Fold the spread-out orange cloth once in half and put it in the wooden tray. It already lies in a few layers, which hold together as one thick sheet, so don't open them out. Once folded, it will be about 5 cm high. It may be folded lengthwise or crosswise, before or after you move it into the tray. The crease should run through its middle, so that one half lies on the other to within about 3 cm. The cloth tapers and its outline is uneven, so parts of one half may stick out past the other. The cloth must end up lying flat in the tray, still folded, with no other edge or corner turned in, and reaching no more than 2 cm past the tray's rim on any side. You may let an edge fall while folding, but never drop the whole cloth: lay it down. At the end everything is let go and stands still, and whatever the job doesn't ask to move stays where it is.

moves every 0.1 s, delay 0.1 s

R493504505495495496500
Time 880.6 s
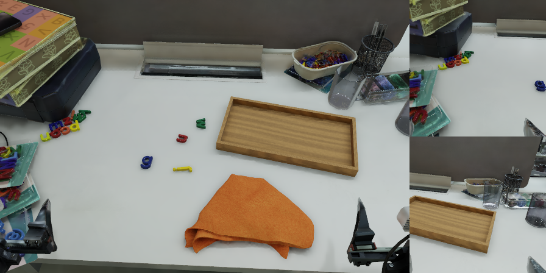C548 R574611322502504600599489498088 L425619327503518598600498498088

R486507511490491491500
R481504514489488489492
R480498514491487488492
R481500514490487488492
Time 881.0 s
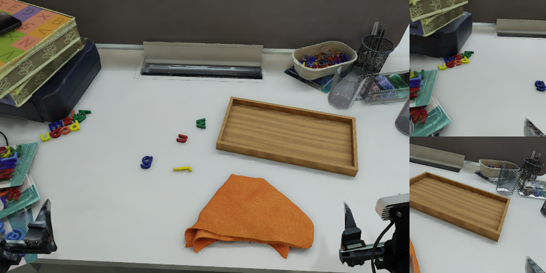C548 R568617326491523597597479514081 L425619327503518598600498498088

R481502514489487488500
R481503514489487488494
R481505514488487488495
R481507513488487488493
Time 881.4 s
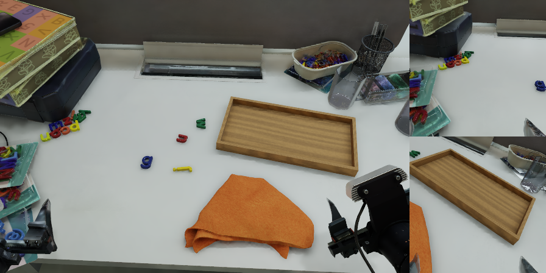C548 R561619331480541589589470534074 L425619327503518598600498498088

R481507513488488488495
R481507513488487488493
R482507513487488488495
R482508512487488488494
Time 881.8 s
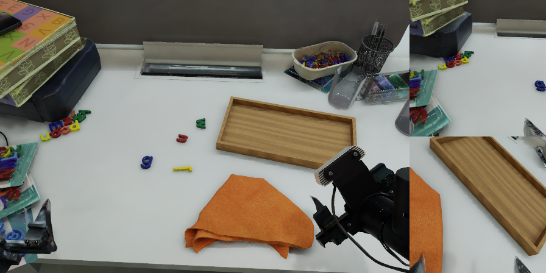C548 R554622337474559576577465553066 L425619327503518598600498498088

R483509512487488488500
R484509512487488488493
R483509512486487487495
R483509511486487487493
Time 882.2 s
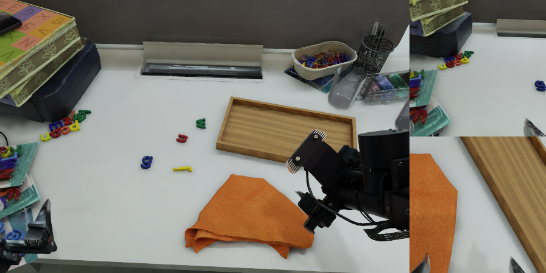C548 R547626342472575560562466571058 L425619327503518598600498498088

R484509510486488488495
R485509509486488488493
R484509509486488488500
R484510509486487487494
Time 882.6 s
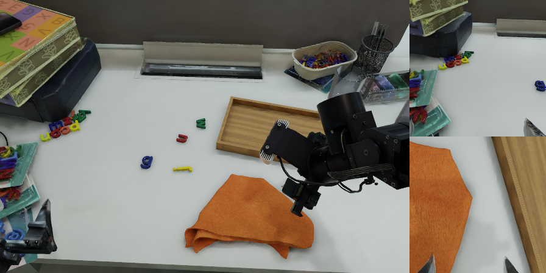C548 R541629347476588541546473585050 L425619327503518598600498498088

R485510509486487487500
R486509508486487487494
R486509507485488488495
R487508506486488488493
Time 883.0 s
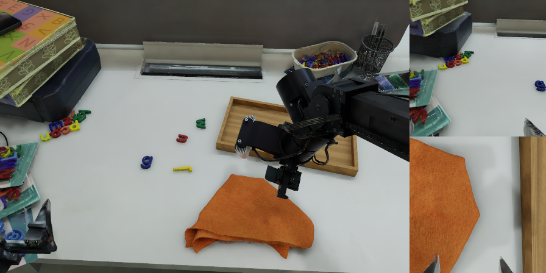C548 R534633353485596522528483595043 L425619327503518598600498498088

R490507503487490490495
R493505501489492491500
R497502498493495494500
R498501498495495495495
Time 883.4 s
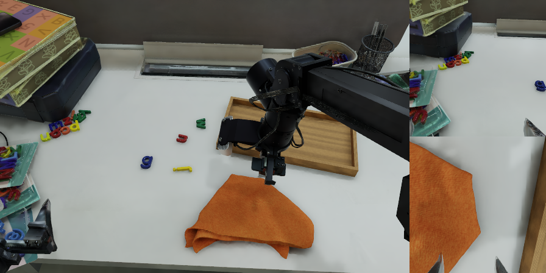C548 R530635355492599509518492598039 L425619327503518598600498498088

R497501500495496496495
R496502501494495495500
R496502499494495495500
R496501499494495495500
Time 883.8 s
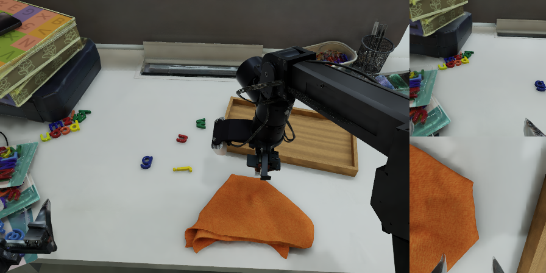C548 R528636357497600503511497599035 L425619327503518598600498498088

R497501499494496495500
R499500497496497496500
R501499496497498498500
R502497496
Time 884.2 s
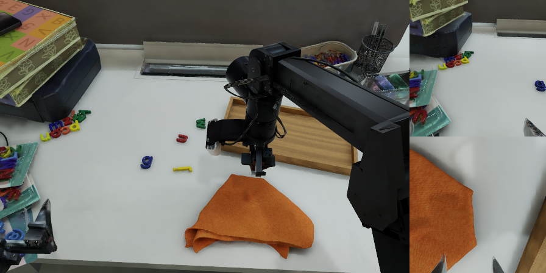C548 R527637358500600499508501600035 L425619327503518598600498498088

R502498497
R501499497
R501499497
R501499498
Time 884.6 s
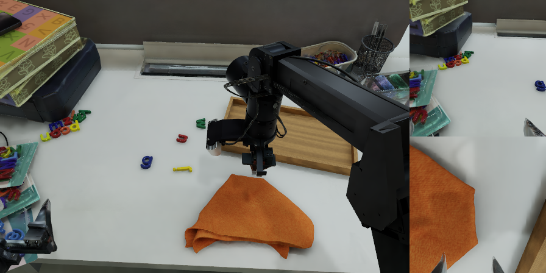C548 R527637358500600498508502600035 L425619327503518598600498498088

hold
hold
hold
hold
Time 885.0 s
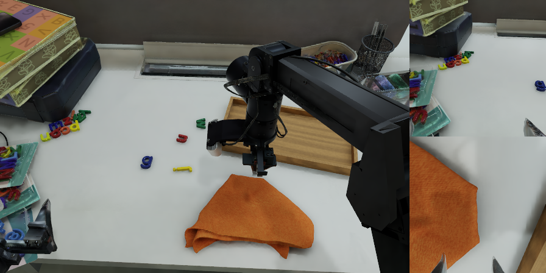C548 R527637357501600498507502600035 L425619327503518598600498498088

R497509502500498500500
R494519504501495500500
R494524503501496500500
R496522502
R498515502
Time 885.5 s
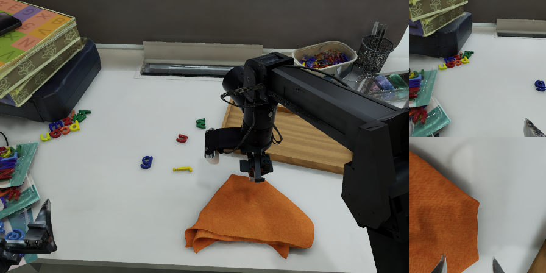C548 R526644357501600497503503600035 L425619327503518598600498498088

R499511502
R499507502
R500504502
R500502501500500500466
